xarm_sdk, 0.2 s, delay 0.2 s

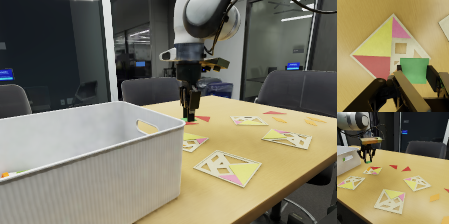R 531 201 98, -3 1 -100, -97 26 3, 41. Camera 26 535 273, 86 -45 -26, -47 -88 -2
arm.set_servo_cartesian([530.5, 201.1, 98.4, 178.4, 0.1, -104.8])
arm.set_gripper_position(399)

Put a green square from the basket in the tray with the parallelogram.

arm.set_servo_cartesian([536.3, 186.5, 46.6, 180.0, 0.0, -106.8])
arm.set_gripper_position(2)
